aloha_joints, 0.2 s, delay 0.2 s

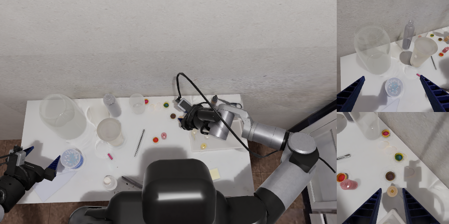R joints -65 -63 70 -110 -61 40 -71, 434 -74 83, 40 50 -77, 79 -61 0, 39. L joints 65 50 69 -129 126 52 136, 245 423 282, 77 -30 -56, -35 -94 2, 103. Camera 42 -5 1254, 33 -1 -94, -4 -100 0
[1.136, 0.865, 1.197, -2.249, 2.207, 0.900, 2.378, 1.00, -1.128, -1.095, 1.221, -1.926, -1.072, 0.703, -1.247, 0.38]

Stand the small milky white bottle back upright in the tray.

[1.136, 0.865, 1.197, -2.249, 2.207, 0.900, 2.378, 1.00, -1.184, -1.114, 1.244, -1.880, -1.247, 0.747, -1.414, 0.39]
